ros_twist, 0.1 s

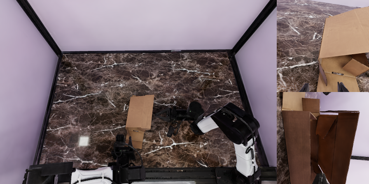R 291 -38 74, 3 100 -6, 1 6 100, 2. L 172 124 70, 91 -7 -41, -1 -99 15, 35. Camera 40 58 908, 42 0 -91, -1 -100 -1

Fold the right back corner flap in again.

right_twist: {linear: {x: 0.019, y: 0.078, z: -0.010}, angular: {x: -0.04, y: 0.09, z: 0.03}}
right_gripper: {position: 0.002}
left_twist: {linear: {x: 0.057, y: -0.002, z: -0.062}, angular: {x: 0.07, y: 0.15, z: 0.00}}
left_gripper: {position: 0.036}
